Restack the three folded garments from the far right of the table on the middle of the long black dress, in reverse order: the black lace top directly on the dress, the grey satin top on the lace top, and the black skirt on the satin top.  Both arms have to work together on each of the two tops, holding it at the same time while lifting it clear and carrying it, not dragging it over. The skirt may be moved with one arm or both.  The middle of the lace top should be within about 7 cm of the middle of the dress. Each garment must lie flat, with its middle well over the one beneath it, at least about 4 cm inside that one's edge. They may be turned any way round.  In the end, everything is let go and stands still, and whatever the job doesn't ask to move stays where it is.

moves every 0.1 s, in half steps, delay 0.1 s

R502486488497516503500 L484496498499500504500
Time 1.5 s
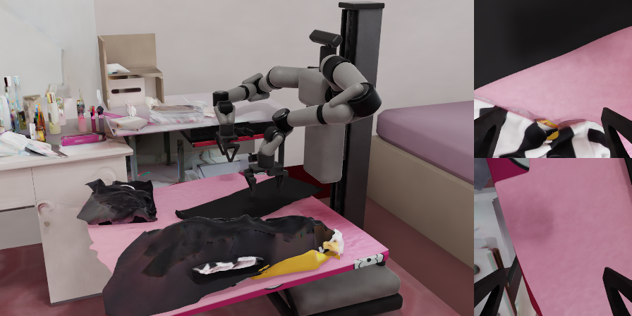C520 R488680747500600498530498404089e526623823 L520680658499600497593502536089e589591628

R501468475494530506500 L468490499496500505500
R503460467489536507492e500440517 L458486498495502509495
R505464470490536505492e487362508 L455482496495502509500
R501462475492536505491 L455484494495500509495e475490506
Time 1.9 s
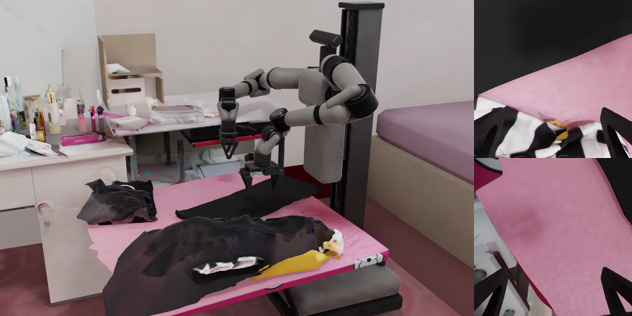C520 R490676741498600492508492401083e526616825 L516678658496600495594506535086e587592629

R487446478493538512495e500366487 L455484496495500509500e472488507
R474434472490538516492 L458482500495502509496
R482442468489536513495 L459484502495502509500
R491450467488536509493 L460486498495500509495
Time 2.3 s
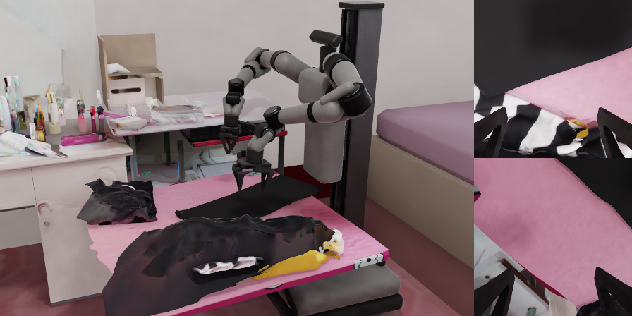C520 R490669737493599489481487403072e526593823 L508676657490599491593512534081e582591629

R495450462487534508500 L455484496495500509500
R494448457485534507493 L453480496494500511495
R500450460483532505500 L455482496494500511500
R498452459484532503493 L456484499495502509495
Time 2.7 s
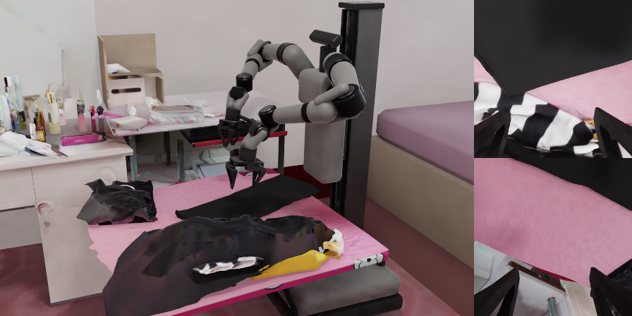C520 R490661731486598484456479413063e527586821 L500674656485598488593518533075e578592630

R497456461484532503495 L452484498495500509500e471496509
R479470463485530501493 L440484506494500511494
R462482469486528497500 L433488514493502512500
R439498480489524494494e470502472 L433498527493504512492
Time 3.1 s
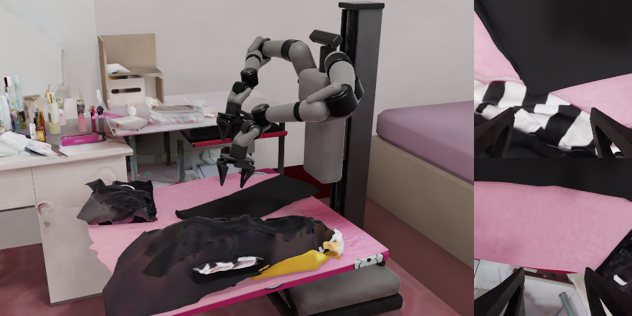C520 R488655725482596478437472428054e525582817 L490671655479596483591526532068e572593632

R431510486492520493500e470502470 L432500529493502512494
R432510488495516496500 L436500530494500511500
R438512482494512494500 L438502531494500511494
R433514484494512494500 L436504530494502511494
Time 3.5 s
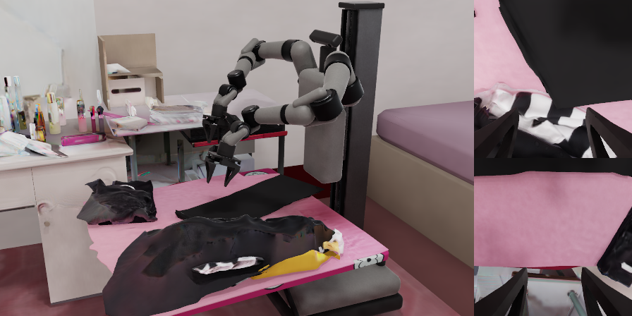C520 R474657724484596477425473440049e519585813 L478671660471593478589535529059e562597635

R429520489495514492500 L436504530494502511500
R462514488496506492500 L458504523497500508500
R458512487496506494493 L457502525497500508494
R445514487495510492493 L445504523495500509494
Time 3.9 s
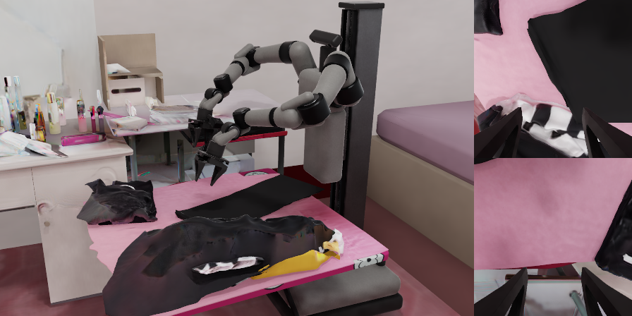C520 R462661723486596476419475447047e514590809 L467672664465590475587541527053e554601640

R427518491495514492500 L434504529494502511500
R459512489496508492500 L456502529499502508500
R461512484496506494500 L456502529499502508494
R446512485495510492500 L446502525495500509494
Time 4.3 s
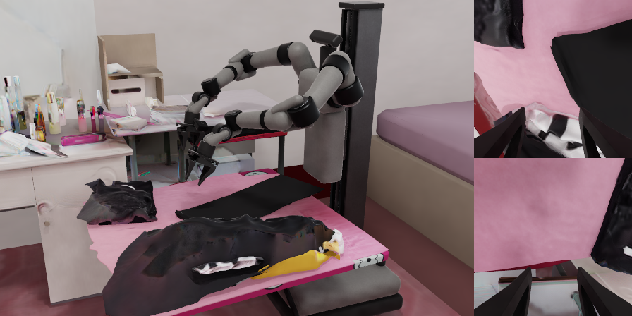C520 R451664723489596475413478455042e509595804 L457673667460587471585547524047e547605646

R428518489495514492500 L435504532494502511500
R455514488496508494500 L455502535497502508500
R457512482498506495492 L457504531500502506494
R442512483496510492492 L446504527497502508494
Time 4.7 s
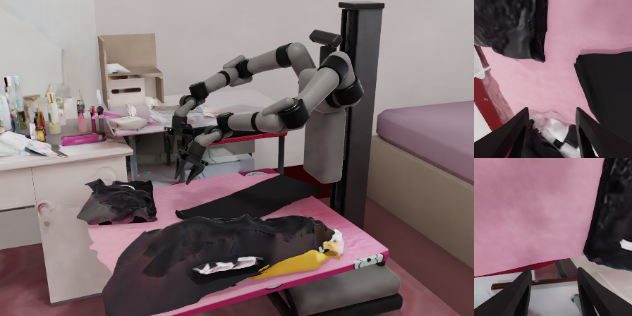C520 R440668722492596474409482463040e505600798 L447673671455583468582553522041e541608653

R429512489496514494500 L439504529494502511500
R456512486498506495500 L456504533497502508500
R466510481498504495500 L465504532501502504500
R466504483497504497500 L467502522500502506500
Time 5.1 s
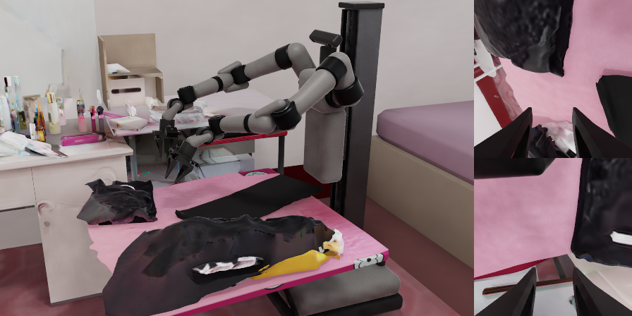C520 R429671722495596473405487471033e501605791 L438674674450579465579558519036e535611660

R465504490497506497500 L470502519498502506500
R474504489 L475506521
R479502488498502499500 L479504518501502503500
R483500488 L482500515
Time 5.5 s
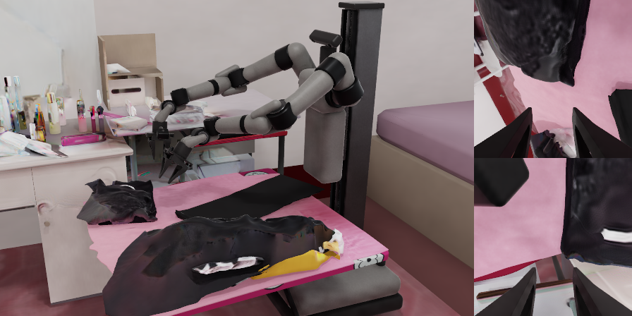C520 R423672721496596472404489476033e500607784 L432674676448577463577561518036e533612665

R484500490498502499500 L487502512499500502495
R488498491 L490502511499500502495
R490498492 L491502514
R488498491500500500500 L490502511
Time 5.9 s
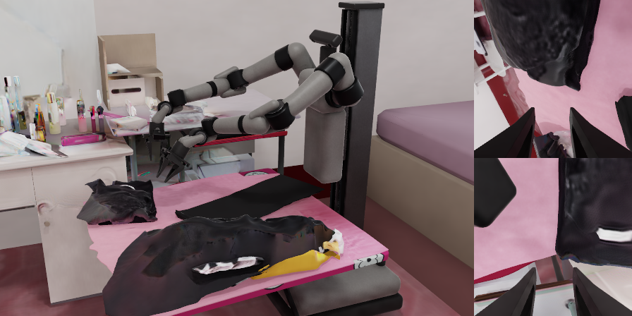C520 R420673721496596472403489477033e499608781 L430674677446576462576563517031e531613668

R488498491 L490502509
R491496490498500499500 L490500511501500503500
R493494489 L494502511
R496494494 L497502508
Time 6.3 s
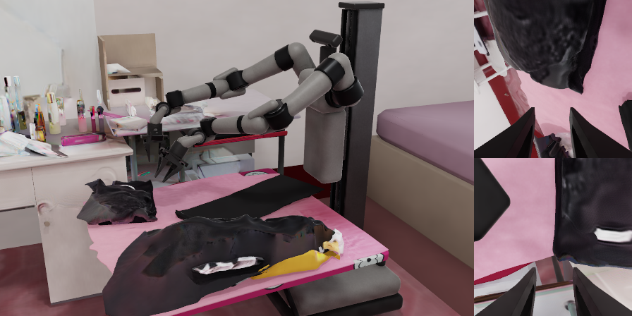C520 R419674721497596471403490479033e498609779 L428674678446575462576563517031e531613669

R498494495 L498502506
R498492493 L498500506
R498492493 L498502506
R498492493 L498500506
R498496495 L499500504
R499496496 L499502502
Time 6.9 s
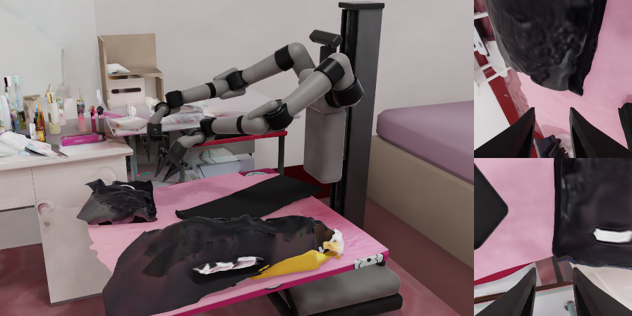C520 R418674720497596471403490478033e498609778 L428674678445575463575563517031e531614670

hold
hold
hold
hold
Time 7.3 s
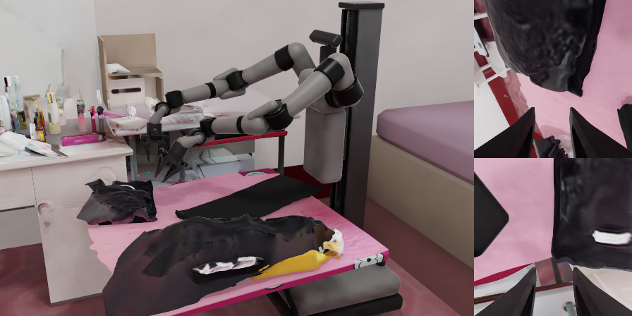C520 R418674720497596471403490478033e498609778 L428674679445575463576563517031e531615670

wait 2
Le508528490
Le516556486
L508510507e519570488
L511516498
L509512493506496496500
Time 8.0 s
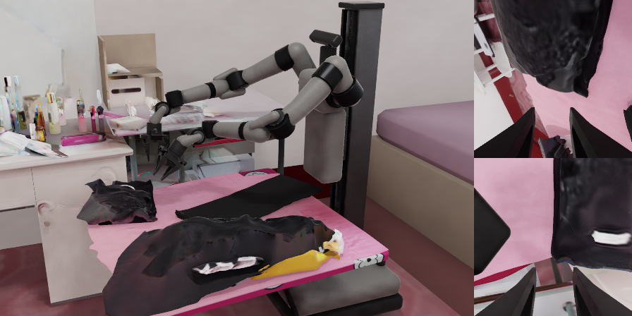C520 R418673720497596471403490478033e498609778 L427673679444573462575565515031e532621669

L508506496506498496500
L503498499
hold
hold
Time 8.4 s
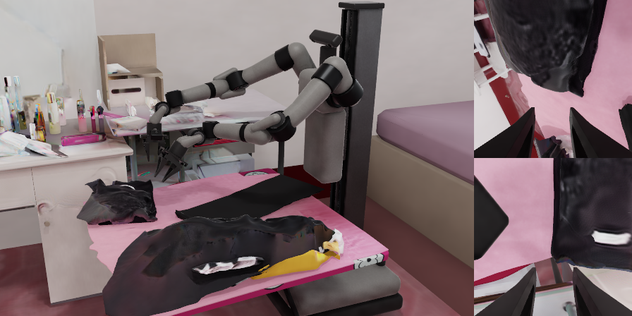C520 R418673720497596471403490478033e498609778 L428674679445575463575564516031e533623668

hold
hold
hold
hold
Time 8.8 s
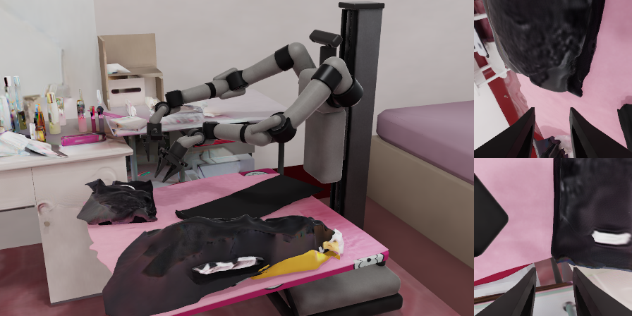C520 R418673720497596471403490478033e498609778 L428674679445575463576563517031e533624668

hold
hold
R492528499501500504500 L489520502501502503500
R484552498500500506500 L477538504505502504500
R482572498499500508500 L475554506505502504500
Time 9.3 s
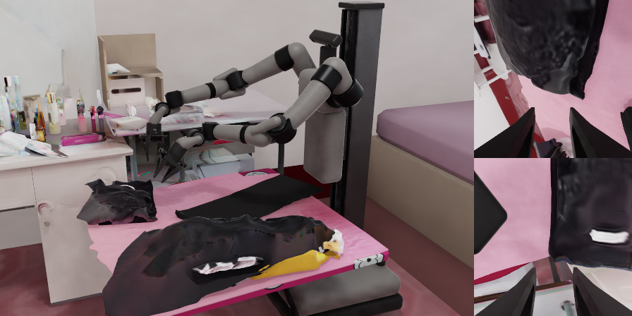C520 R417675720494596471403488478033e498609777 L426676678444575464575564517031e533625669

R487570495498500506500 L478550513506504502500
R492544493 L484530515506504502500
R495534492 L486524510
R491530490 L487524508
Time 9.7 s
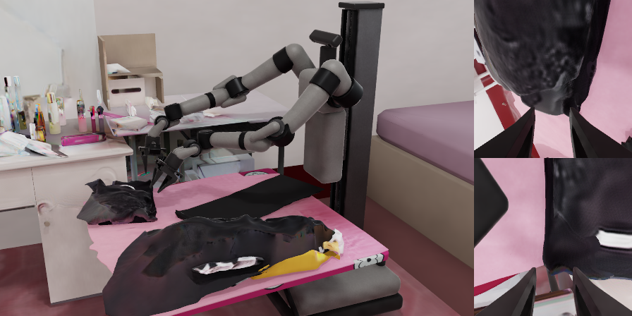C520 R414687720492595471403485479033e498615773 L423685679443575468575564518031e532629674

R493530491499500504500 L491528507
R499530491 L494524511
R499524496 L493516508
R497518497 L494512506
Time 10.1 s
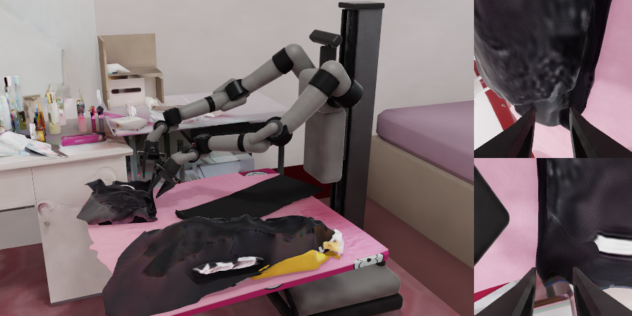C520 R413691719490595471404483479033e498617769 L421690679443576468575564518031e531630677

R499516496 L496510505
R500516494 L495510507
R500516494 L495510507
R501514498 L496508505
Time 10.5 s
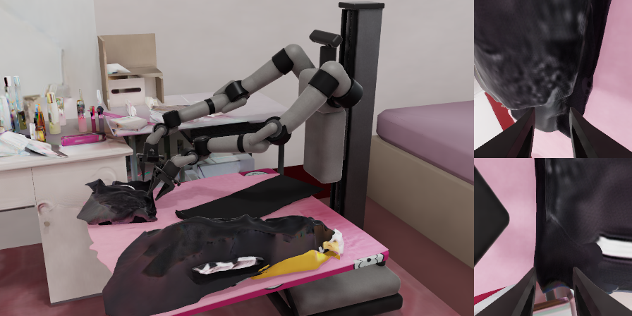C520 R412693719490595471404483479033e498618766 L421692679443575468575564518031e531630679

R501512496 L497504508
R503512497498498499467 L498502506499502502470
R504512495499498497467 L498504506499502502470
R505512498501500498482 L499502504499500502484
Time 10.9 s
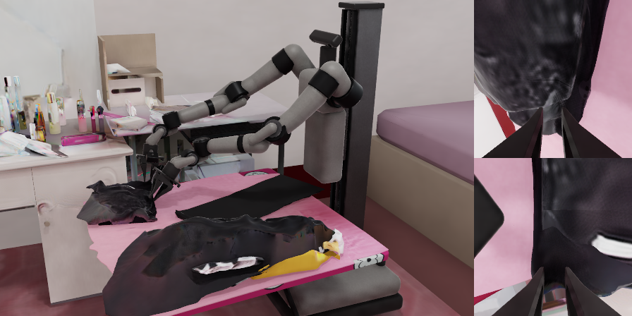C520 R411694719489595471404483479014e498618765 L420693679442575468574564518013e530631680

R506508496500500500492 L501504504500500500492
R503504499500500500492 L501504504500500500492
R501502496498498499492 L501502504500500500492
R503504499 L501502504
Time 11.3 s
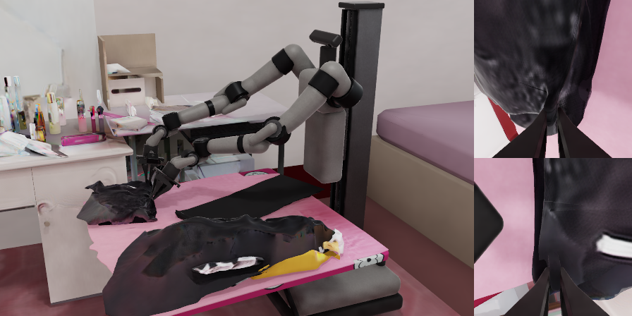C520 R412695719489595471404483479009e498618764 L420693679442575468574565517009e530631680

R503504497 L501502504
hold
hold
R503502497
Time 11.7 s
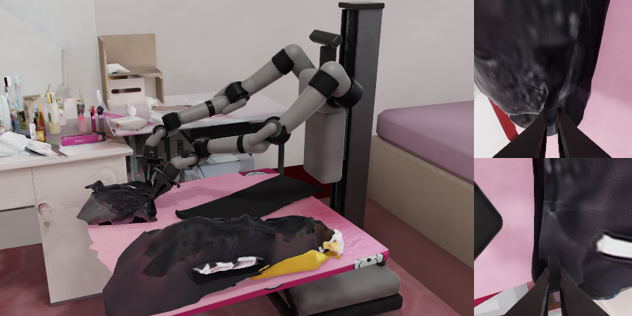C520 R412695719490595470404483479009e498618764 L420693679442575468574565517009e530631680

R503502497
hold
R502486501 L499482502
R502468501 L501466503
R502442501 L502442501
R500420500501500504492 L497418497498500506492
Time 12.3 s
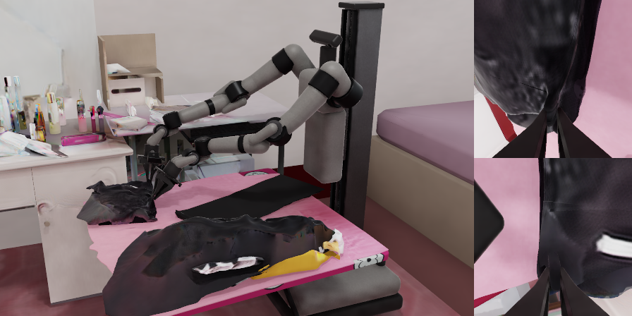C520 R413694720491595470404484479009e498617767 L422692680444576468575563518009e531631678

R500402500 L496396494497502508492
R502400505501500504492 L498388493495502507492
R509400505 L503384492495502507492
R513398505 L506384494495500507492
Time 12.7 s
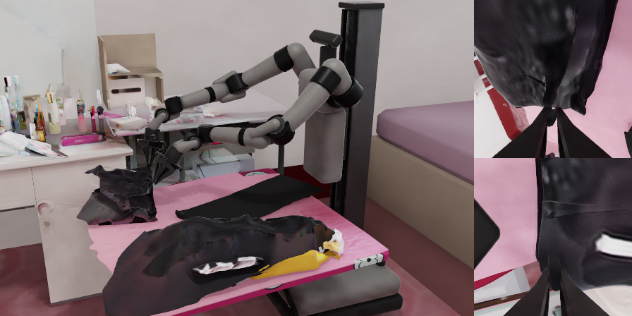C520 R414676719488595470404482479009e498610777 L423676680442576469574564518009e533626670

R524396498 L517384489497502503492
R534394495501502498492 L525382484
R545394488501502496492 L533380478498502499492
R550392486502500494492e510452525 L540382476499502497492
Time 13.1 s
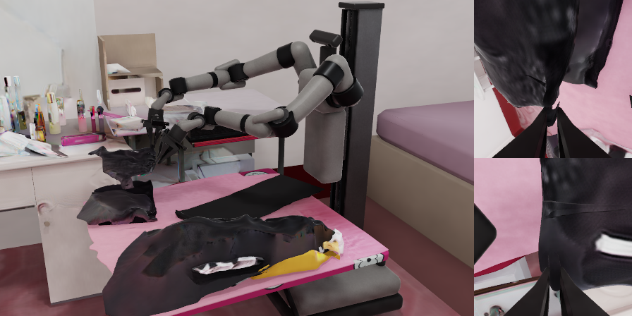C520 R419657719489595470404482480009e499600784 L428656680443576470575564518009e535616661

R559404483501500492492e511458523 L548392473497502497492
R568416482501502492492 L557402472497502497492
R574446482502502490492 L563436472498502493492
R576470483502500490492 L565458474498502493492
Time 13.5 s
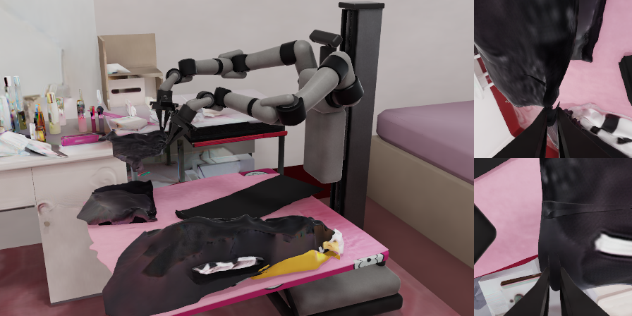C520 R430640716493596471402487482009e501592788 L439639677446579472578560517009e540604652

R571486485502500490492 L562478476498500493492
R572498488502502488492 L563486478498500493492
R575502487502502488492 L564488476498502493492
R578502484502500490492 L567492473500502494492
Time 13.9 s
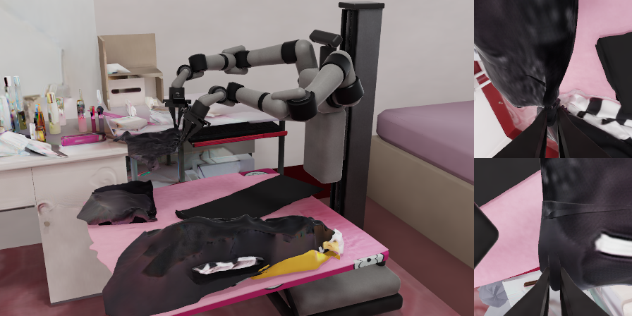C520 R444638713499596472401495484009e503589791 L452638674451583473583554516009e548599644

R555500488502500494492 L545490480
R555502490503500492492 L547494483499500496493e535470481
R568504488502502490492 L557498482500500494493e544466478
R580506484502500490492 L568494476498502493493
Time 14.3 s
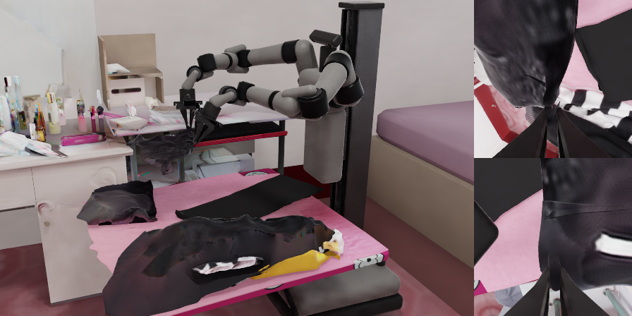C520 R456639711505596474401501485009e504588793 L463640672456586475586548516009e555596639

R555502490502500494492 L541486481
R554510498503500492492 L543494486497500497493
R566514500502502488492 L558502493500500494493
R582518498503500486492 L572506490501500492493
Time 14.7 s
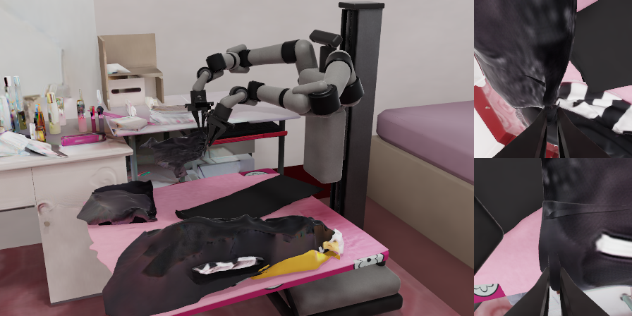C520 R467640709509596474401505486009e504589794 L474641670460588476589544515009e563592635

R552512497501500492492 L542498490
R550512503501500492492 L543506494499498496493e527472497
R565518509502500490492 L557512501500500494493e530468498
R580522508502498488492 L570514502499500491493
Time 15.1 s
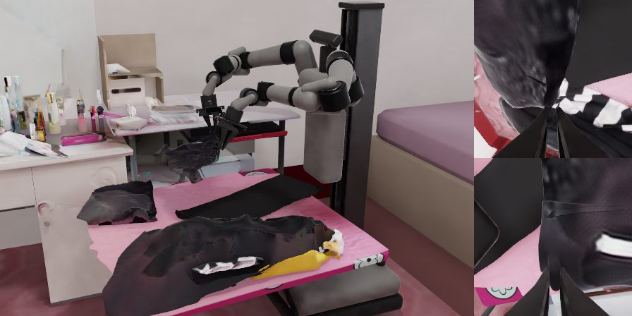C520 R478645709515596476402512486009e505591795 L485645670466591478591538515009e569589633

R547510504500498494492 L534494495
R544514507500500494492 L535502498498498499493
R556522510501500492492e504510512 L548512502499498497493
R577534511502498488492e504516512 L564524506498500495493
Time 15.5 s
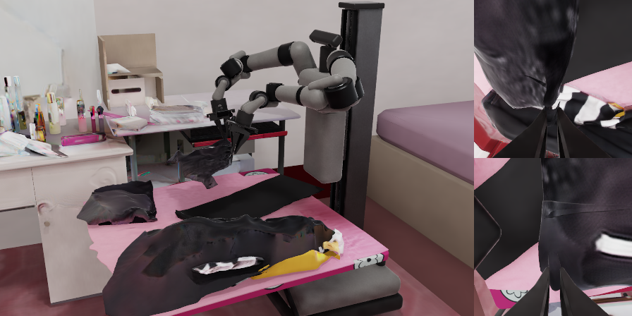C520 R489648710520595476402517486009e505596797 L495649671471593478593532516009e574587632

R546520508502500494492 L532506499
R544524507502500494492 L528508499499500502493e520480503
R552534510e503522510 L538518501e521470507
R571542509501498492492e505528510 L558532504499500497493
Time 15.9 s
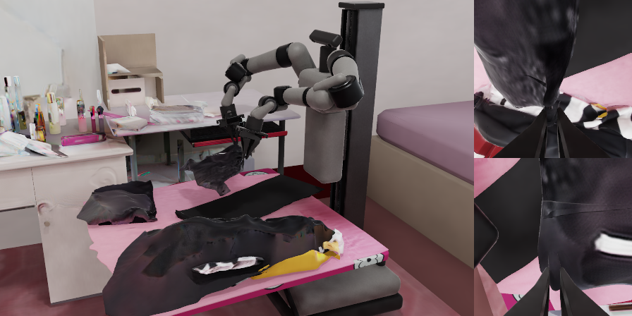C520 R498654712523595477403520487009e505600799 L505654673474594479594529516009e577586632

R544524507 L530510500
R536530507 L520512499
R543544509501498498492 L530528500
R561554509501498492492e508524507 L550546503499498497493
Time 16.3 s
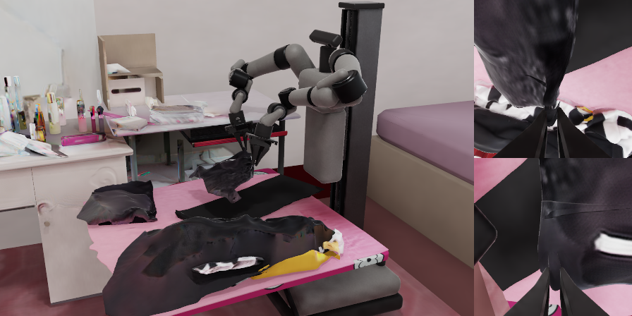C520 R506661713524594476403521487009e506605800 L513661673475594479595528515009e579583633

R554558509502498494492e507512505 L538544501
R542556507 L527548501
R539556504 L528554499
R540562500 L528560499e492528497
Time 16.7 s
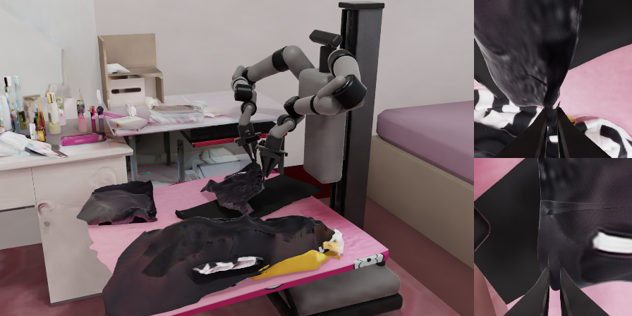C520 R515673714526594477404524487009e507610801 L522672674476595478595527516009e579587633

R530560494e502506490 L523560496e490526498
R525554494e498492489 L517554493
R511528500 L508534501
R505520493 L505528498
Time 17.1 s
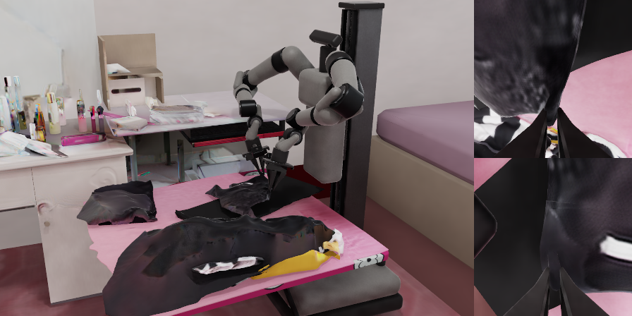C520 R522686714528593478404526486009e508614800 L526683673476595478595528516009e578593632

R505526493 L505528498
R506528494e496498488 L507530498e491506501
R506522496e496492488 L508524501e490500503
R502514494 L506518502
